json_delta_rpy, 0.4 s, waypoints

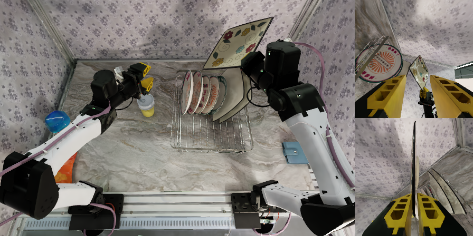R 365 -228 380, 91 8 -41, -23 -72 -66, 7. L 391 98 295, 76 -64 -13, 23 8 97, 43. Camera -111 -4 852, 50 0 -87, -1 -100 -1

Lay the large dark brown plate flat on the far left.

{"right": {"position": {"x": 12.7, "y": 46.4, "z": 24.4}, "rotation": {"roll": 10.5, "pitch": -10.8, "yaw": -2.0}, "grip": 0.00}, "left": {"position": {"x": 0.0, "y": 0.5, "z": 0.5}, "rotation": {"roll": 0.0, "pitch": 0.1, "yaw": 0.0}, "grip": 0.45}}
